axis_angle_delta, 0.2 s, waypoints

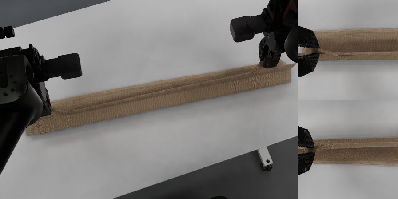R 485 -401 102, -9 1 -100, 99 -10 -9, 9. L 538 198 100, -7 -1 -100, -99 9 7, 9. Camera 147 41 1084, 32 -10 -94, -31 -95 0

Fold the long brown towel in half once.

right position: 2.1 -0.4 -1.7; rotation: -0.40 -0.75 -0.52 0.4; gripper: 0.0
left position: 2.3 0.1 -1.5; rotation: 0.26 -0.88 0.40 1.1; gripper: 0.0
